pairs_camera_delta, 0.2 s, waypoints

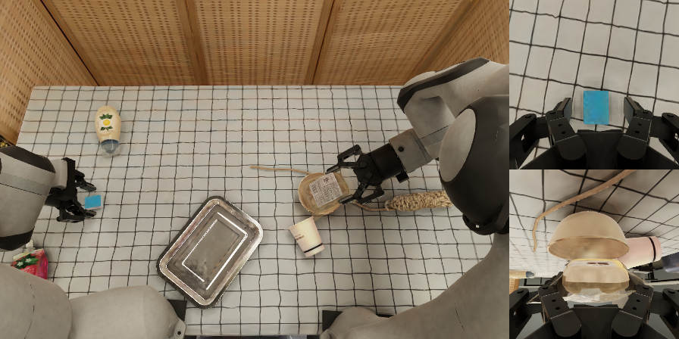R 203 42 813, -82 46 34, 34 87 -37, 68. L -433 83 864, 30 31 90, 18 91 -37, 62. Camera 866, 1 -38 -93

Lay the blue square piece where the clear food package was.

R: position x=-2 y=-1 z=+26 rotation rx=+0.9 ry=-3.1 rz=+2.3 grip=-1 | L: position x=-3 y=+1 z=+5 rotation rx=-0.5 ry=+0.2 rz=+0.5 grip=-40
